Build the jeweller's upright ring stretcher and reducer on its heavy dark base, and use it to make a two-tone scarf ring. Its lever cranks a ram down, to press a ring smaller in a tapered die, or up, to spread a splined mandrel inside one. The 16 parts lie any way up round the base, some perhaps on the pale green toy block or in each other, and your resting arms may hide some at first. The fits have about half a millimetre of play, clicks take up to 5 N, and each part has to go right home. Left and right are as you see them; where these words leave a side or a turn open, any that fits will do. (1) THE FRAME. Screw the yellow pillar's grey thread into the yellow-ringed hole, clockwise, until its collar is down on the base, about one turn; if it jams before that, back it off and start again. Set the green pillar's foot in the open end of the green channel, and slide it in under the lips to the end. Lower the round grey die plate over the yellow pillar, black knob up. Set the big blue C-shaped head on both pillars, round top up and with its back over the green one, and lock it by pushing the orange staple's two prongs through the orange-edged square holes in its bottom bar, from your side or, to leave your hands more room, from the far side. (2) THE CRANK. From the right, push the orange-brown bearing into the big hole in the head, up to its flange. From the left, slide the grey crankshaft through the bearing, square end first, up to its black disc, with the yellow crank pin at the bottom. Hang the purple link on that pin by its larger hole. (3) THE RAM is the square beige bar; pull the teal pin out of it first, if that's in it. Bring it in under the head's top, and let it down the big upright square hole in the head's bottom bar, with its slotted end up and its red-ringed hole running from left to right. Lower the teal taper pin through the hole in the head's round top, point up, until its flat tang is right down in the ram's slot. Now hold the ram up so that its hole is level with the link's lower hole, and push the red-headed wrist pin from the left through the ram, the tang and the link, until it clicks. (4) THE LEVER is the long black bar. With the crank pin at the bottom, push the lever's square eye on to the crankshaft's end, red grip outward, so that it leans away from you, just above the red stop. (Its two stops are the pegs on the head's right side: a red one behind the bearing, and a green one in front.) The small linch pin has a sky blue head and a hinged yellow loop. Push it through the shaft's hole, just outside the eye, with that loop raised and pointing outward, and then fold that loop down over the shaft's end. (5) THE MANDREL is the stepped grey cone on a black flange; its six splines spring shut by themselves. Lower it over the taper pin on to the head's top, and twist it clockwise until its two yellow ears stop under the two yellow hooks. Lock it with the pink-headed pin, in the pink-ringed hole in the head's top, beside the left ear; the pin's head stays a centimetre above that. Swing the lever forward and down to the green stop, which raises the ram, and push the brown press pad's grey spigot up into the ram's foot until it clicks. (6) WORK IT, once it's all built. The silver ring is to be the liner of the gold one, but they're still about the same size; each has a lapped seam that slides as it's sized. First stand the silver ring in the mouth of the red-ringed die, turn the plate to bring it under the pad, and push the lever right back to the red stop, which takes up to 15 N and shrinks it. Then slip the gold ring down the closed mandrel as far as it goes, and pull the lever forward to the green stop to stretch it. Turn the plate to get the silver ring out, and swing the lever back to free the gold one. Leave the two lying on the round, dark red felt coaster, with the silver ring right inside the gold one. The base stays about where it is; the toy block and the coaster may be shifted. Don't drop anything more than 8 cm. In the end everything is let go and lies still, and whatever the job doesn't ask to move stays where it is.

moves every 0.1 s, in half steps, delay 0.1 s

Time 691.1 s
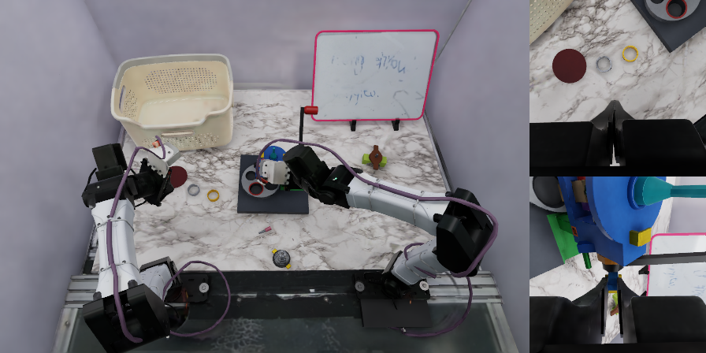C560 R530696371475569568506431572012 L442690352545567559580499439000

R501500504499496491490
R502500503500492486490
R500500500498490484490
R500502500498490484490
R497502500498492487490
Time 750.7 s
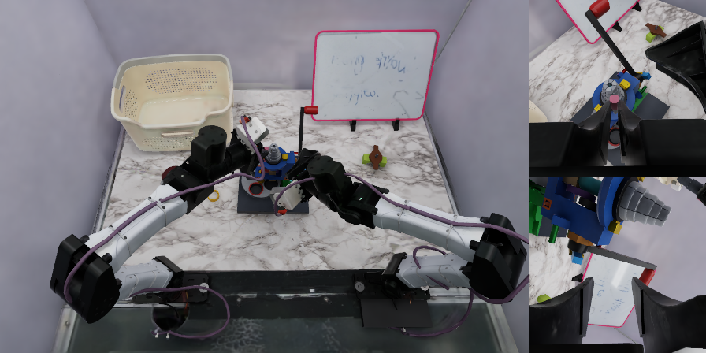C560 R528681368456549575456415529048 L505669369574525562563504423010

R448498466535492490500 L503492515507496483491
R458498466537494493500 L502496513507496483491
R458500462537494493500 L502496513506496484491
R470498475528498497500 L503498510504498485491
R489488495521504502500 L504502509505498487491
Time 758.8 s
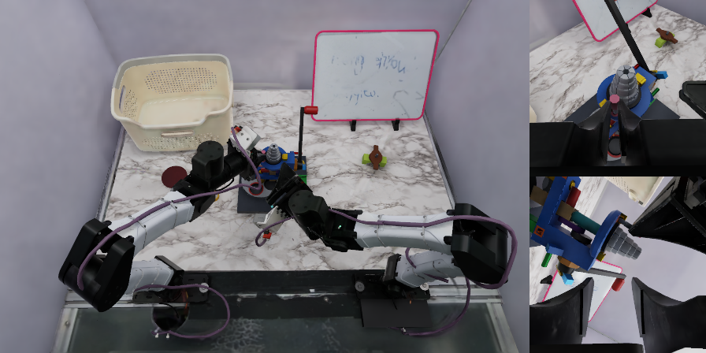C560 R517682360454534582448415506048 L503681374572518567569497427010

L499518498
L499520498
L499524498
L498524497
L499524496
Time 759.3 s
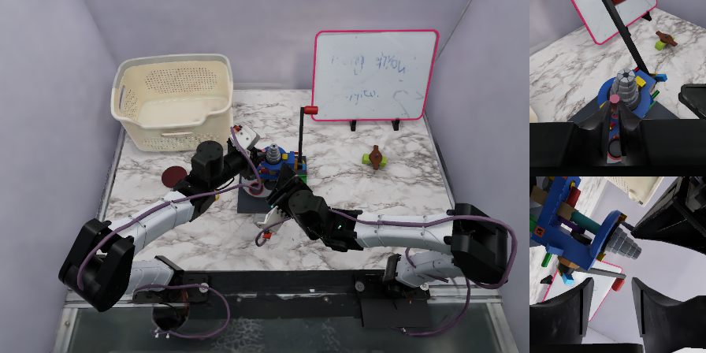C560 R517682360454534582448415506048 L504680374572516568569498427010

L498526497
L498524497
L499514498
L499504498
L499504498
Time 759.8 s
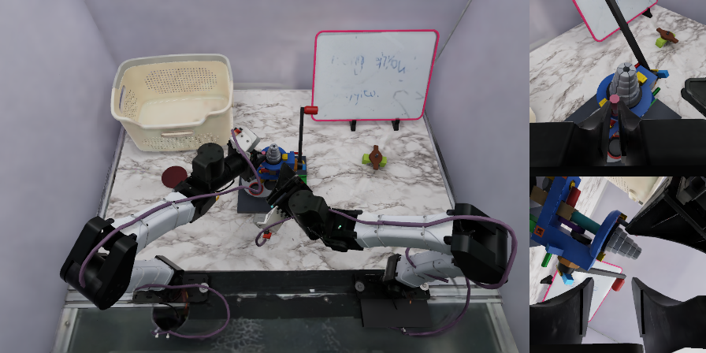C560 R517682360454534582448415506048 L503683374572517567569498427010

L500504497
hold
L499504498
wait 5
L499498498
L499494498
L500490497
L500486497
L500486497
L500486497
L502486499
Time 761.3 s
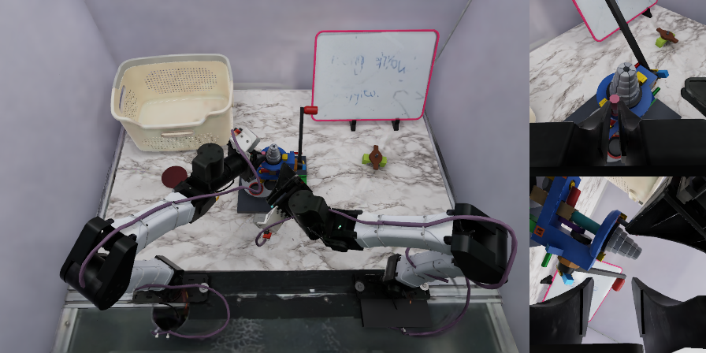C560 R517682360454534582448415506048 L503683374572517567569498427010

L502486499
L500486500
L500486500
L502488499
L501488502
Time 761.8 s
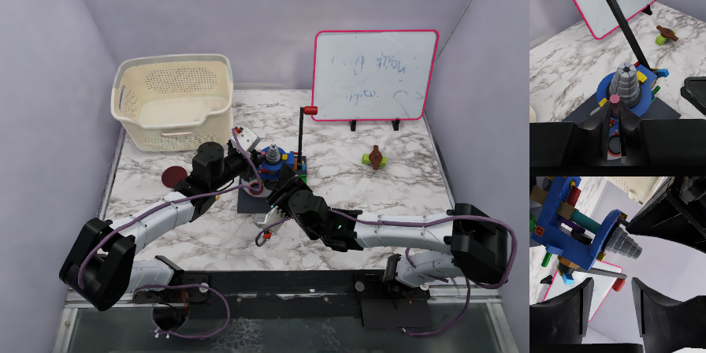C560 R517682360454534582448415506048 L503683374572519567568498427010

L501488502
L501488502
L501488502
L501488502
L501490502
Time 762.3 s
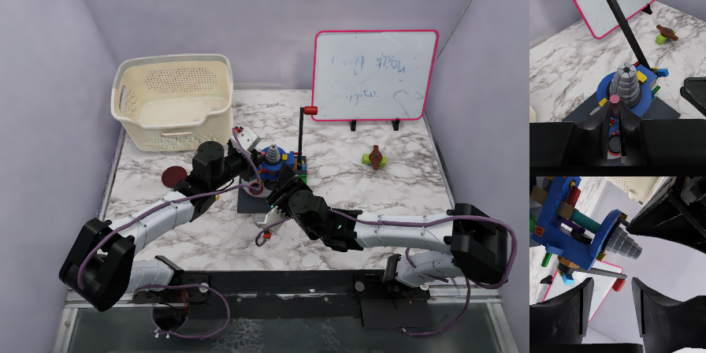C560 R517682360454534582448415506048 L503682373572519567568498427010

L502498503
L503504505
L503504505
L503502505
L503502505
L503498505
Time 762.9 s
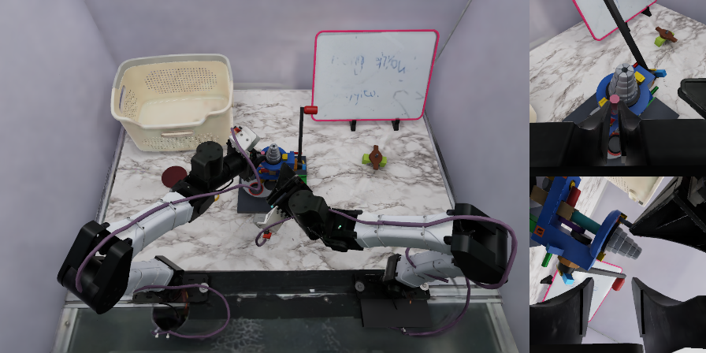C560 R517682360454534582448415506048 L503682373572519567569497427010

L502494503
L501494502
L501494502
L500496500
hold
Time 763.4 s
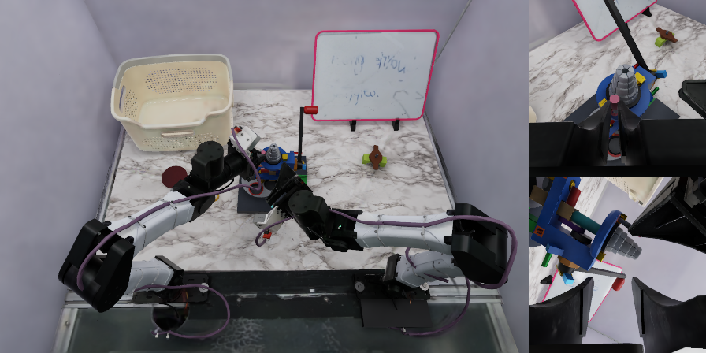C560 R517682360454534582448415506048 L503681374572518567568497427010

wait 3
L500498500
L500496500
hold
hold
L500502500
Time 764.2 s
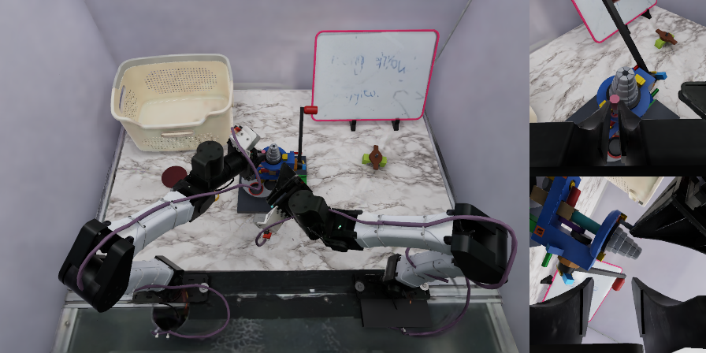C560 R517682360454534582448415506048 L503681374572517567568497427010

L499506498
L499508498
L499512498
L503512498
L505512497
L501516494
L495516496
L492516499
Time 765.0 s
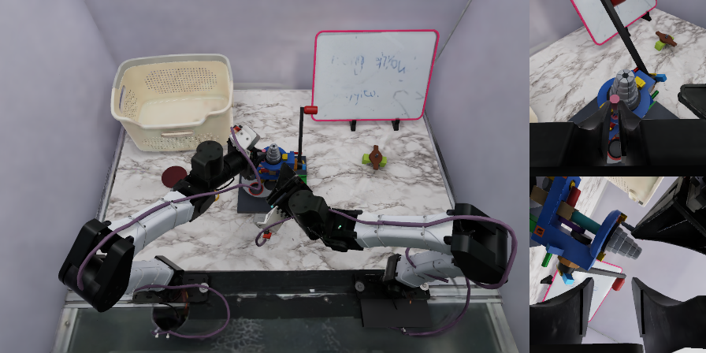C560 R517682360454534582448415506048 L504680374572516567568498427010

L491518501
L497516500
L502518499
L500520497
L499522496
L499522496
L499522496
L499522496
L498522497
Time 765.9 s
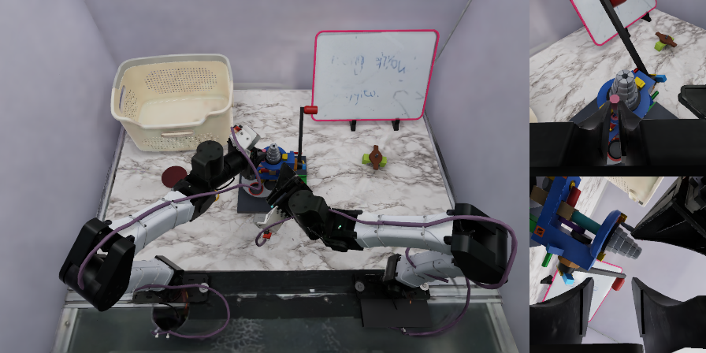C560 R517682360454534582448415506048 L504680374572516567568498427010

L497524495
L495524496
L497524495
L495524496
L496516498
